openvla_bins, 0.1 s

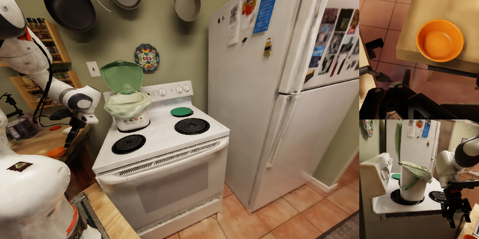R -625 136 658, -47 88 6, -48 -31 82, 88. Camera 394, -9 -90 -42

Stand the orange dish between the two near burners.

128 128 128 128 128 128 255
